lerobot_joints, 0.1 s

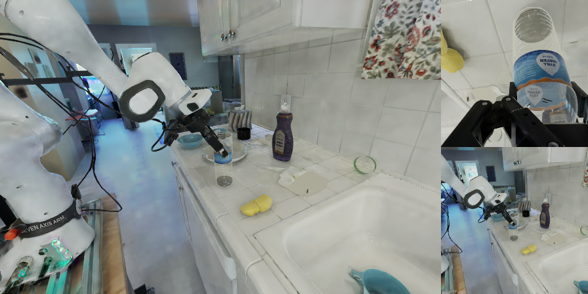R joints -18 -15 3 -159 -9 177 12, 497 -125 132, 52 -17 -84, 30 95 0, 59. Camera 217 -602 376, 46 80 -38, 85 -52 -7
{"j1.pos": -17.9, "j2.pos": -14.7, "j3.pos": 2.8, "j4.pos": -158.6, "j5.pos": -8.5, "j6.pos": 177.1, "j7.pos": 11.6, "grip.pos": 67}

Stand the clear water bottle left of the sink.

{"j1.pos": -18.1, "j2.pos": -14.6, "j3.pos": 3.0, "j4.pos": -158.6, "j5.pos": -8.7, "j6.pos": 177.2, "j7.pos": 11.9, "grip.pos": 66}
